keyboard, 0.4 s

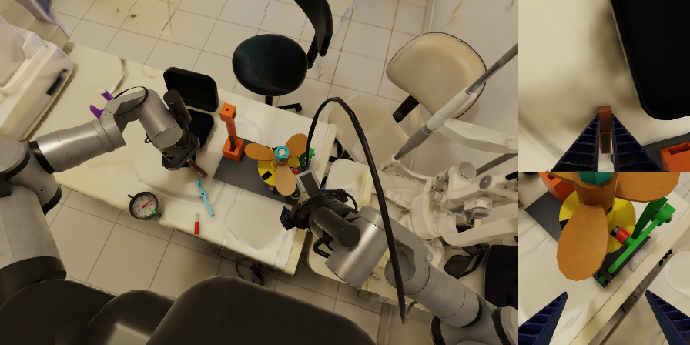R 116 682 163, -22 83 51, 90 -2 43, 102. L -216 775 306, 0 100 5, 63 -3 78, 16. Camera 786, 0 94 33, 100 0 0

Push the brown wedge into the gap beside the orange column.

L> a20 r64 w9 i7 e5 j2 x16
